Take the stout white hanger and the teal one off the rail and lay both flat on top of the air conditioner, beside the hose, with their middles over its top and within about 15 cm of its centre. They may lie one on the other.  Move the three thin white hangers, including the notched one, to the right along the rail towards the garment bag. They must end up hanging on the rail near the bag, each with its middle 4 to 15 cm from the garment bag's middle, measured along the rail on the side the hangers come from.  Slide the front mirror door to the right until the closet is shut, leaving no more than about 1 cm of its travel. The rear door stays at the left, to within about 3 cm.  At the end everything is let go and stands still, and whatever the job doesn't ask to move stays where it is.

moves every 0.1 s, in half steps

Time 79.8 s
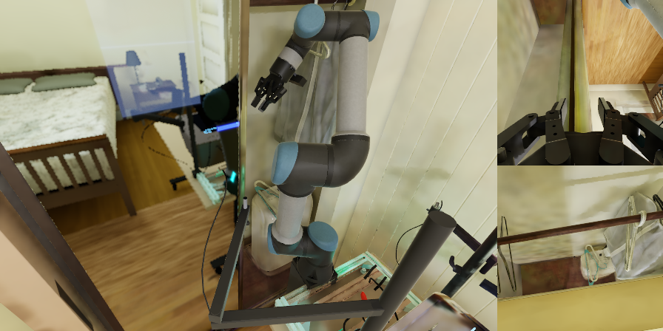C534 R508574447443576470547501412042

hold
hold
hold
hold
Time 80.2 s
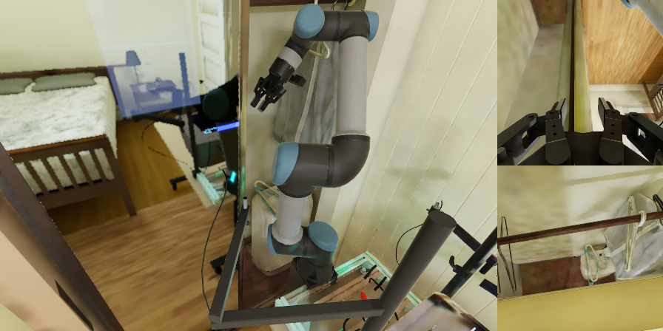C534 R507574447443576470547501412042

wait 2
R492500494
R483500490
R471500483
R462500477
R459500473
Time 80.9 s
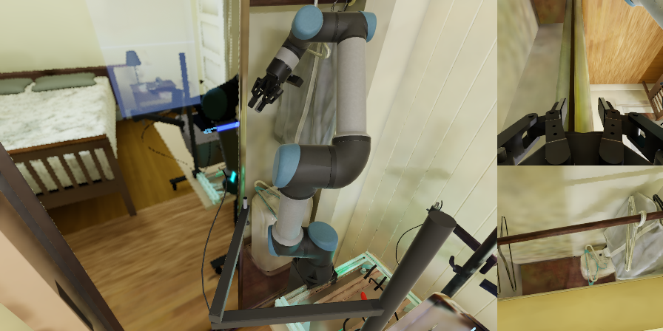C534 R504574445443576470547501412042

R461500474
R464500478
R468500479
R476500485500500500490
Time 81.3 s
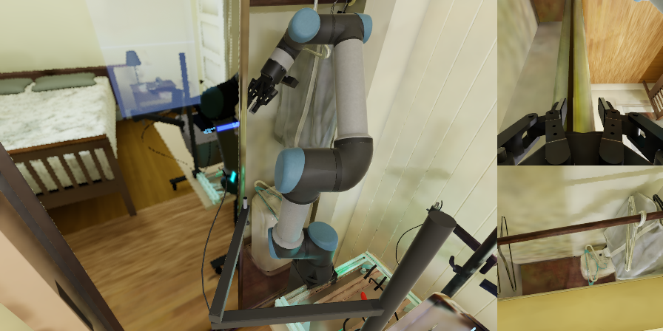C534 R500574443443576470547500412042

R483500488500500500490
R491500491500500500487
R494500493
R495498496500500500464
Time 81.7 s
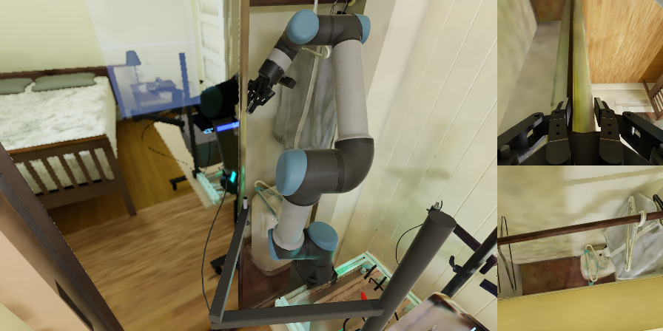C534 R498574442443576469548500412031

R497498497500500500468
R499498497500500500470
R498500499500502500471
R498500499500502500472
R500500500500502500472
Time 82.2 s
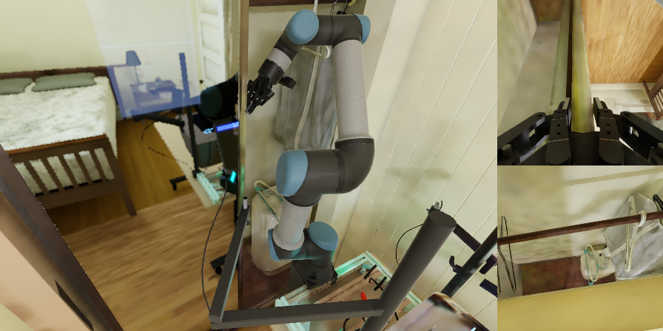C534 R498574441443576469547500412029

R499500502
R499500502
R507500505
R514500508
R531500518
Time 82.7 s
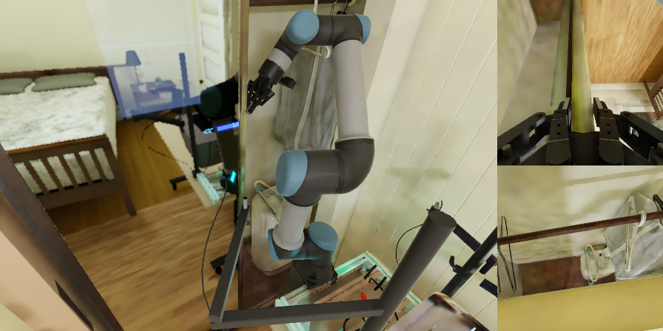C534 R498574442443576470547500412028

R547500527
R574498541
R595498553
R623498567
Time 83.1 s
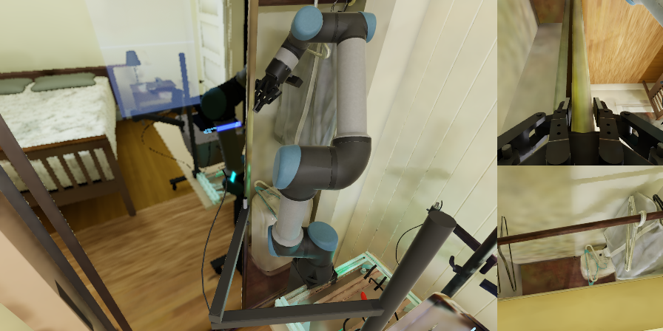C534 R506574446443576469547500412028

R646498580
R665498588
R675498595
R680498597
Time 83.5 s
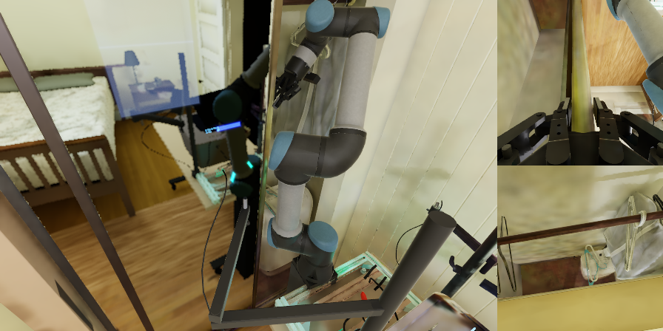C534 R524574455443576469547500412028

R682498598
R670498590
R657498585
R632498572
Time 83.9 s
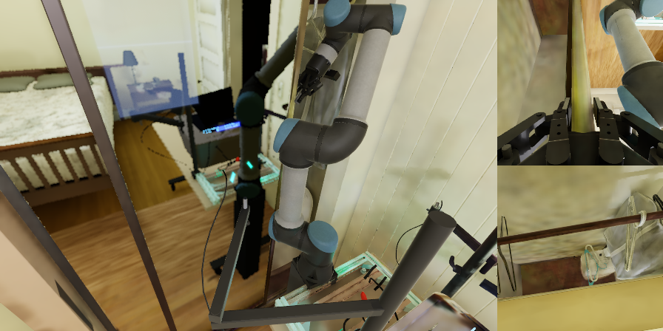C534 R544574466443576469547500412028

R611498560
R585498546
R563498535
R540498522
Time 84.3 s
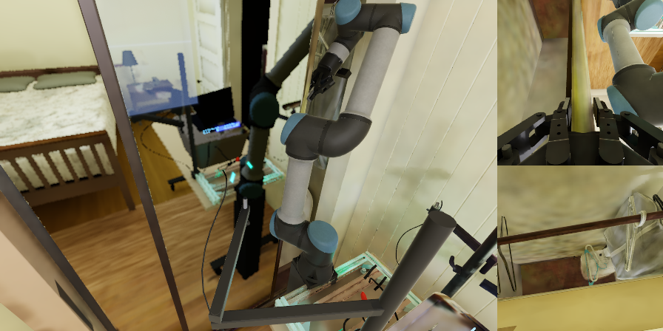C534 R556574472443576469547500412028

R525498513
R514498508
R507498503
R504498502
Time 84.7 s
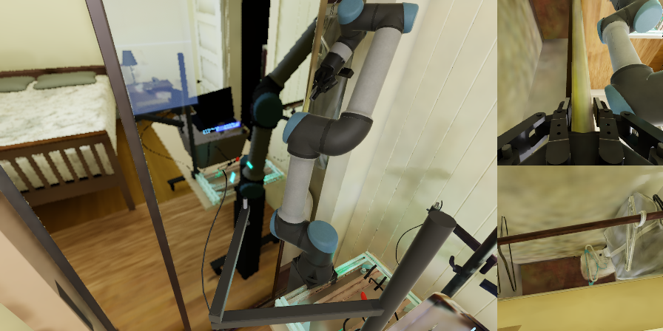C534 R558574474443576469547500412028

hold
hold
hold
R502498501500500500514
R502498501500500500514
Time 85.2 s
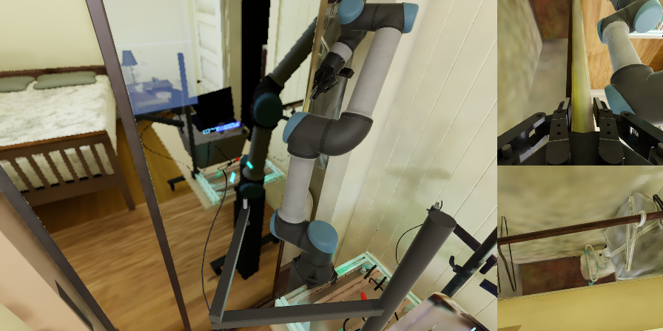C534 R558574474443576469547500412028

R502498501502500501514
R500498500502500501514
R500498500502500501514
hold
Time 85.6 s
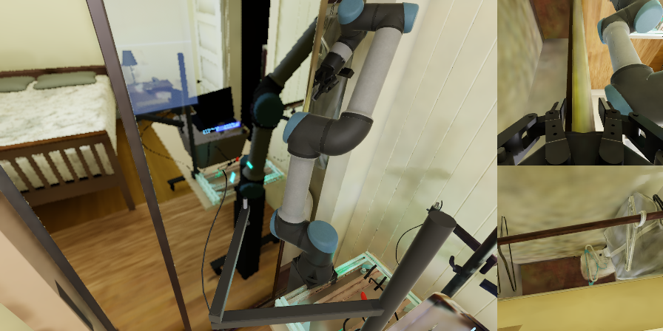C534 R558574474443576469547500412042

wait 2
R509506504502500495500
R518514508505500489500
R538528508509500480500
R556540507514500473500
R566530464512502473460
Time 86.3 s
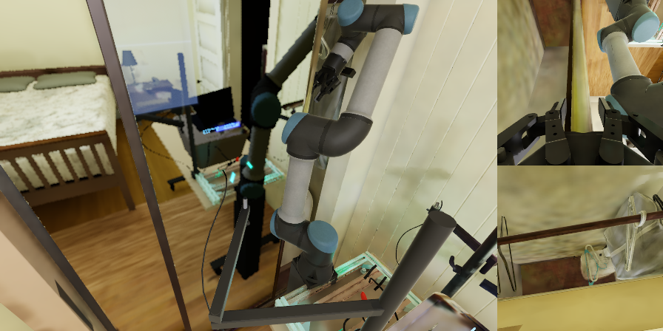C534 R562577475448581472547501412042

R570518420509504474460
R558488364504510460460
R542464320502514446490
R504446297504504432467
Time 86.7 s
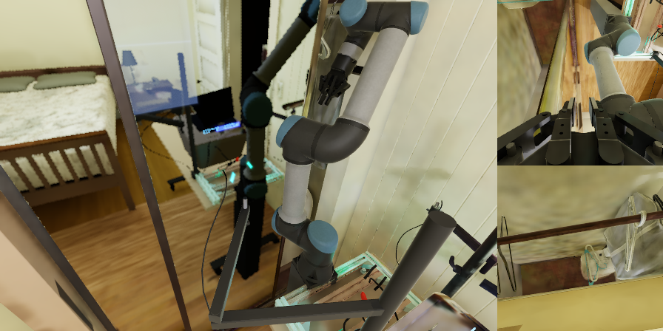C534 R569576461460589477544496411012

R471434284507490424481
R436434297514460429495
R417438312517432436500
R407448343520404450500
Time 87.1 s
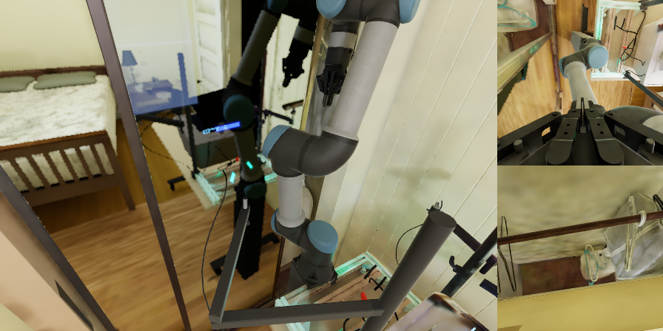C534 R563568437490597478553486416001

R409456368521382461500
R415466395520368474499
R422472415519360482499
R424478434516356489499
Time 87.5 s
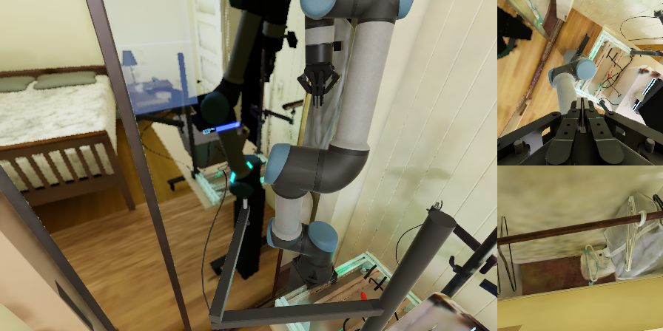C534 R552564424512598487586483452001

R425482447512354492499
R421484456511354494499
R417488461511354496499
R406490465511354496499
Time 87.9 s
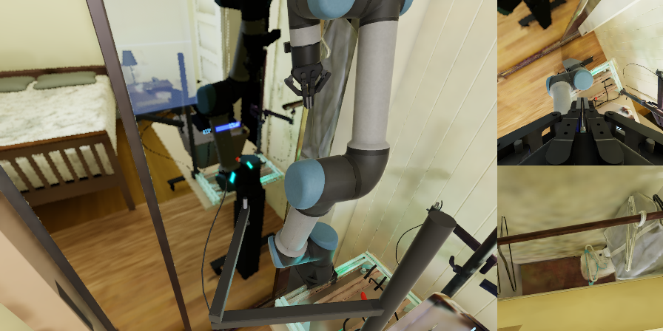C534 R542562418518598502598482509001

R397492466511354496499
R385494463512354497499
R374494460515352496499
R356494454519354495499
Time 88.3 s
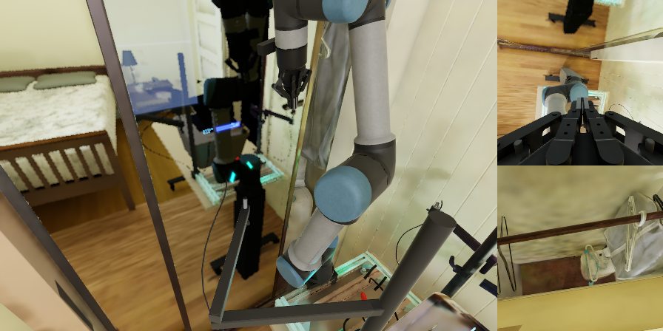C534 R529561414513598517575479563001

R343494450523354497499
R320494442529356498499
R303492435537360501499
R283490426545368502499
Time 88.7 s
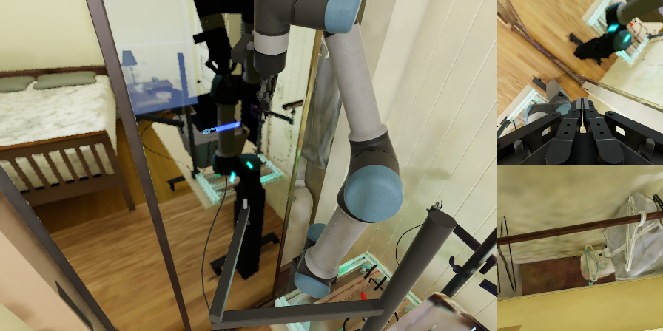C534 R509560408499595532527469591001

R271486421551376507499
R260482416557390510499
R254478413560400513499
R250476414564416517499
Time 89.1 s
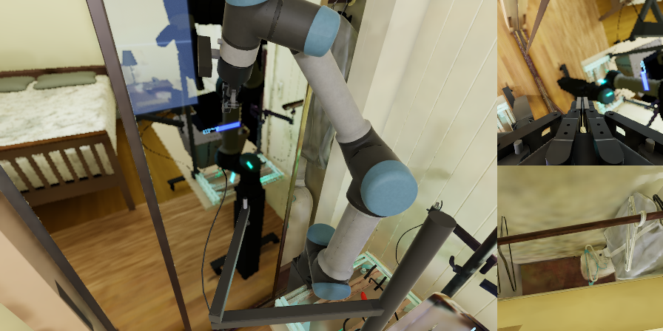C534 R481557399476585547485449585001

R250472414567426521499
R248470417569442522499
R247470419573452523499
R252474423573466523499
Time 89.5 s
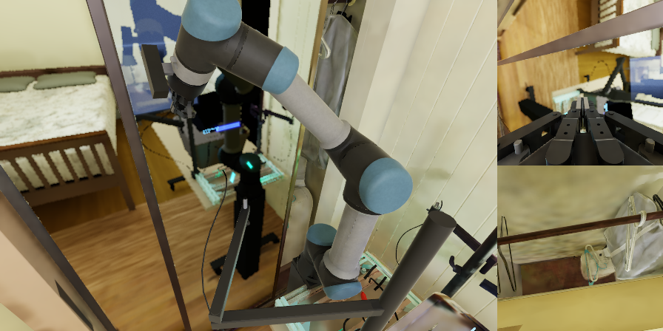C534 R451553390454566559471426560001

R257478426573476523499
R284488444561486520499
R311494463550494515499
R356502494533498510499
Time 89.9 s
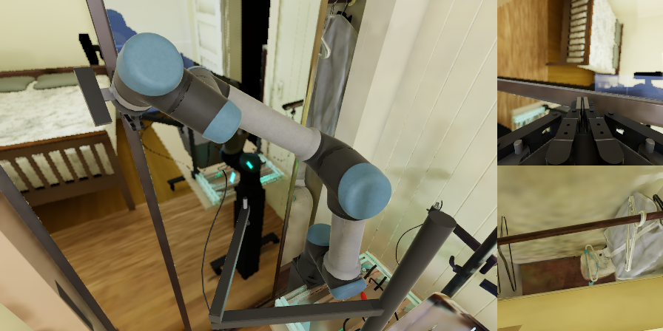C534 R424551383444545570474410536001

R394504521519500506499
R431504537512500503499
R457504547
R475502537
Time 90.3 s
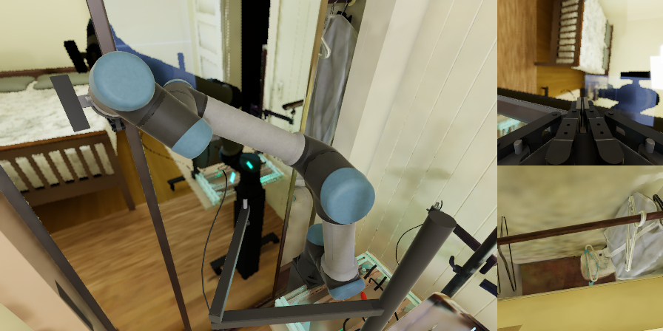C534 R414551387443539573476408531001

R484504526
R490506513
R493506506
R495506502
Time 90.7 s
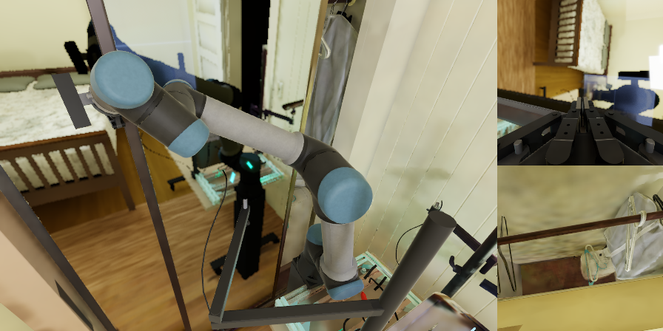C534 R413550389443538573476408530001

R496506500
R496506500
R496506498
R498504499
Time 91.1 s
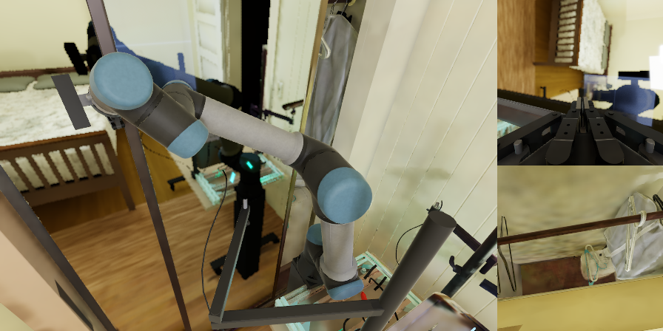C534 R413551389443538573476408530001

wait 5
R504498502
R505498502
R513498506
R520498509
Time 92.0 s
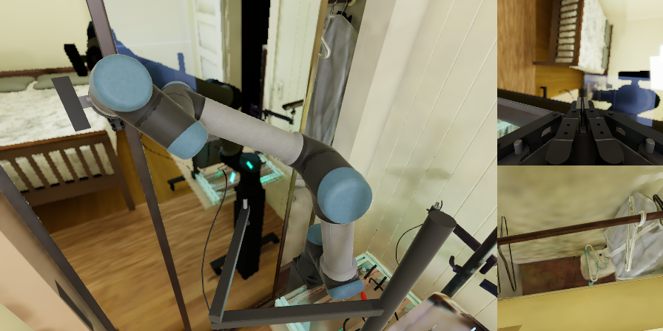C534 R413552390443538573476408530001

R528496515
R534494517
R542494523
R550494526
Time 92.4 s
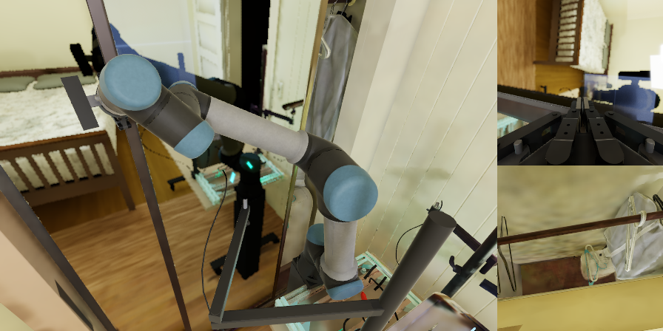C534 R416552391443539573476408530001

R559494530
R567494536
R578494541
R586494547
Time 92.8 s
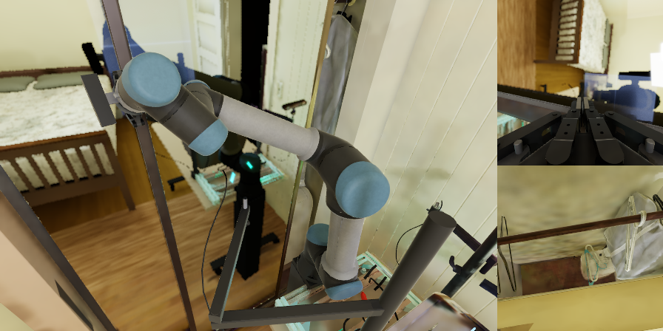C534 R423552395443539573476408530001

R599494553
R608494557
R619494563
R626494566
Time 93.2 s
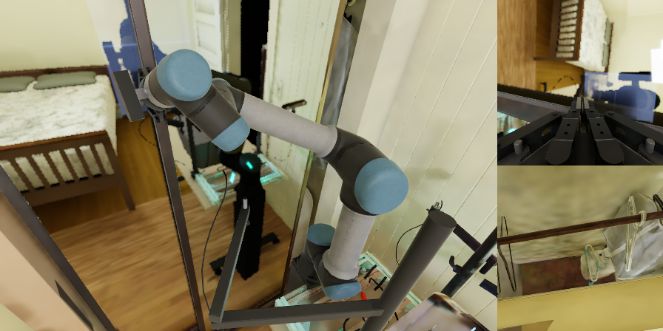C534 R435552401443539573475408530001

R630494568
R631494569
R628494567
R622494565
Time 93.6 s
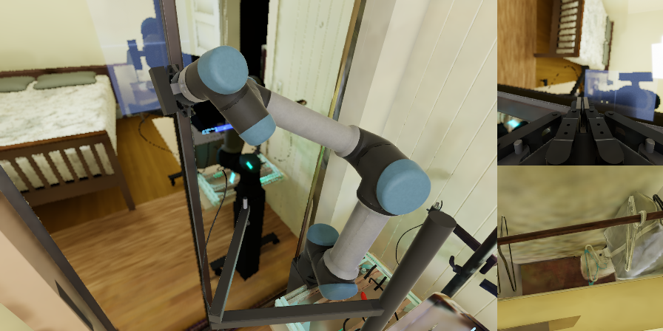C534 R449552409443539572475408530001

R613494561
R607494556
R596494551
R587494545
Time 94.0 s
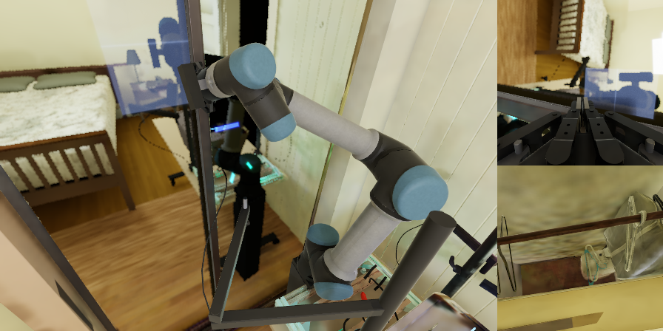C534 R461552416443539572475408530001

R576494540
R568494534
R555494529
R545494522
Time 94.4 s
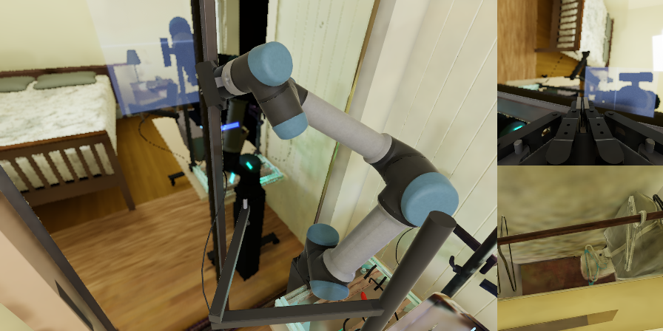C534 R469552420443539573475408530001

R536494518
R531494514
R524494510
R516494507
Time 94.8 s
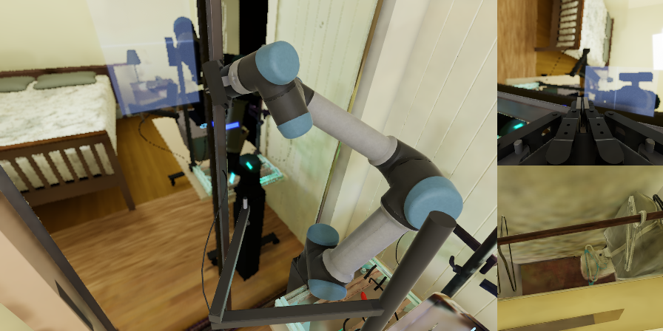C534 R472552421443539573475408530001

R514494504
R510494502
R508494501
R508494501
R506494501
R506494501
R501494492
R497496481
